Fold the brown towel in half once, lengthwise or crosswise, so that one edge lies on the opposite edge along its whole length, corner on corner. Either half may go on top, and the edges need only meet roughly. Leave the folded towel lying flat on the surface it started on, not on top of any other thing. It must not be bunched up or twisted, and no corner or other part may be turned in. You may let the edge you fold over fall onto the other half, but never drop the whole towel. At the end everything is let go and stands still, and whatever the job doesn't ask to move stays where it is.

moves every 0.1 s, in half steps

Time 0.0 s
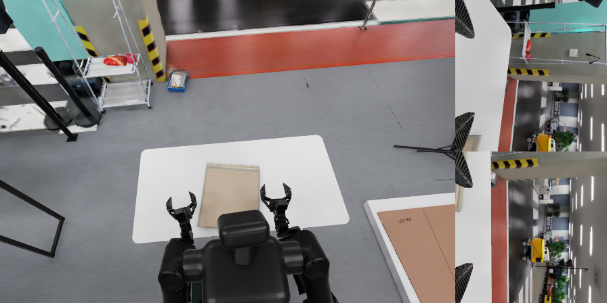C558 R553814401495509599600499505094e581792254 L427825390473516595596496528094e447795244

R518500498500504500500 L526500500496502500500
R539500496500506500500 L554500501490506499500
R563500494500510500500e548484501 L588494502486510499491e472498501
R575498491500514500500e562480502 L604488504484510499491e461502510
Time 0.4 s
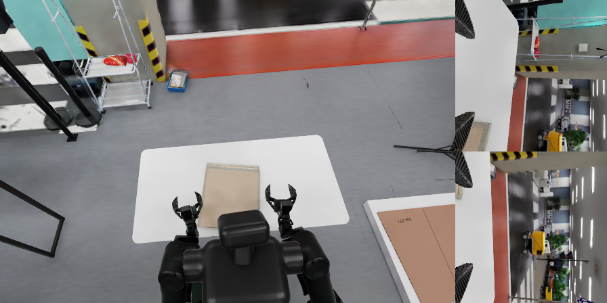C558 R563814400501509600600499499094e585790253 L438826389476524594597498526091e446795244

R575498491500512498500 L618482507482514498487
R575500491500512500500 L620478507484514497491
R581498492500514500500 L614474509484512497489e496520544
R581500490500514498500e535482495 L614476507484512499493e493524558
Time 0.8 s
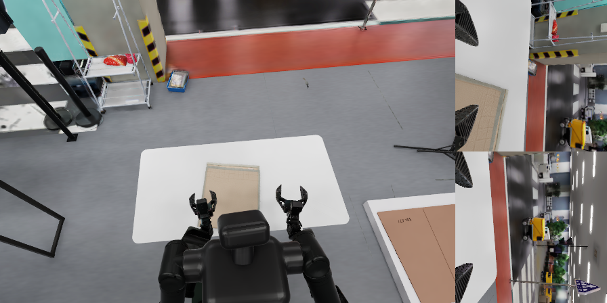C558 R578814398511509599599499489094e591787252 L461824390483538591598500518077e445798250

R565502492500512498500e538482502 L615470511486514501490
R547504494498508498500 L618476509484512497492
R522504496 L616478509484512497489e541524574
R508500499 L614482507484512497492e539520580
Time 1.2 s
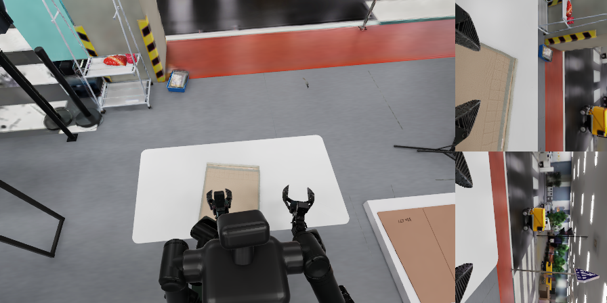C558 R586814397516509598599498485094e595785252 L483822390491550586599501510066e452802264

L612488510484512499490
Re516494505 L614496509482512498493
Re516494505 L612504506482512498490
L605510512486512501493
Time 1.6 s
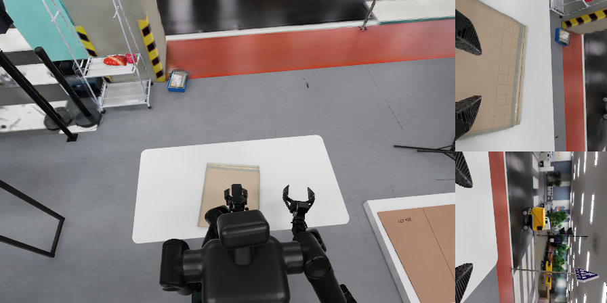C558 R586814397516509598599498484094e596785252 L506822391498562579600500502056e458804281

L605520512484512500490
L604526510484512500492e495484614
L581522510488510503492
L562520508492508503495
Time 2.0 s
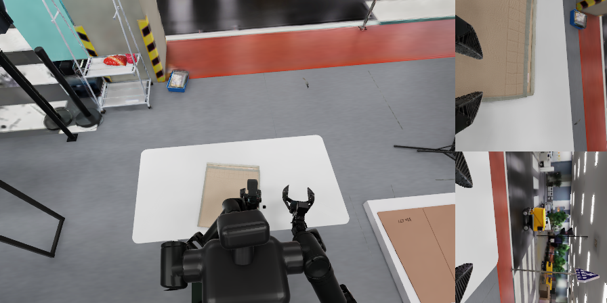C558 R586814397516510598599498484094e596785252 L525827392504570571600499495046e458801300

L534510505
L510502503
hold
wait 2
L520532504
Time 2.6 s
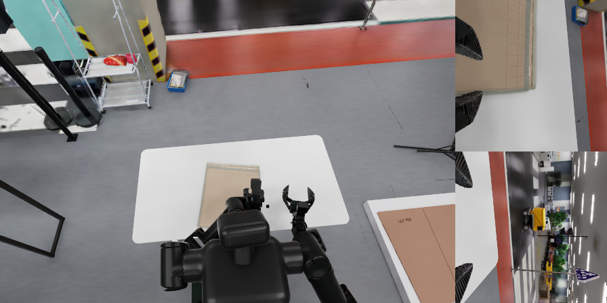C558 R586814397516510598599498484094e597785252 L528829393504570571600499494044e458800304

L539564508
L542584504
L536586505
L522570502
